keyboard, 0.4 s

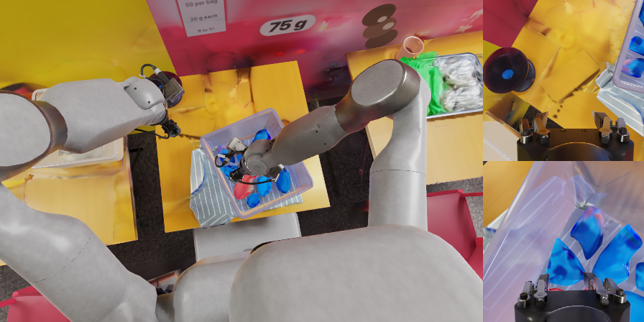R -24 1066 209, -28 96 3, 56 13 82, 49. L -225 882 331, -3 98 20, 66 17 -74, 68. Camera 1129, 0 97 23, 100 0 0

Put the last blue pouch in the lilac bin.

R> a1 f3 x14
